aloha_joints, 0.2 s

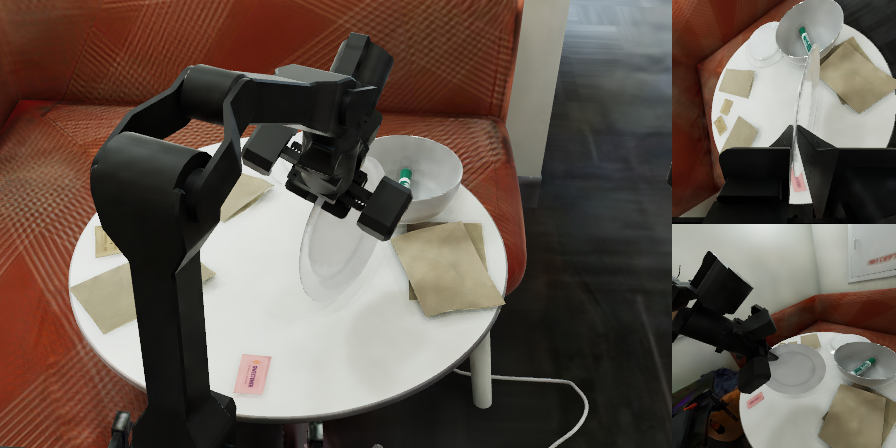R joints -21 94 65 -32 -16 8, 386 -97 180, 54 9 -84, -34 -89 -31, 2. Camera -437 -162 790, 79 5 -62, 6 -100 0
[-0.369, 1.633, 1.132, -0.553, -0.281, 0.146, 0.03]

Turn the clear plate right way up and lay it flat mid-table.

[-0.334, 1.626, 1.099, -0.492, -0.248, 0.010, 0.00]
